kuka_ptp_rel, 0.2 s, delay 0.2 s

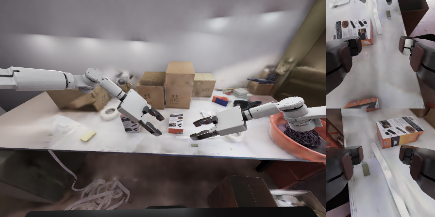R joints 15 34 126 101 -8 20 -99, 532 -192 78, 29 68 -67, 91 -41 -2, 101. L joints -32 67 50 -77 7 -52 -88, 542 28 115, -1 -64 -77, -98 17 -13, 102. Torso joints 121. Base. Camera 56 2 638, 79 1 -62, -1 -100 -2

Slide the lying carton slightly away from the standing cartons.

SET_base({forward 6.3, left -6.6, turn_left 0.42})
